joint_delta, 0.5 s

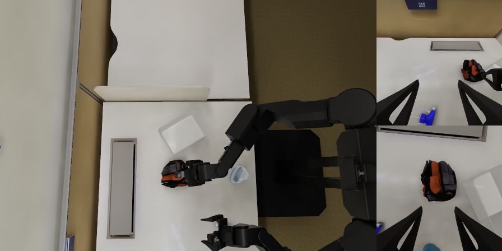R joints -47 3 64 -68 -42 -49 66, 545 -7 143, 40 3 -91, 8 -100 0, 65. L joints 24 -34 -39 111 26 44 -58, 490 218 263, 82 0 -57, 0 -100 -1, 79. Camera 555 -14 1367, -1 -17 -98, -100 2 1

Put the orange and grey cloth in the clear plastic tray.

R495475491585475561427499 L500500500500500500500501
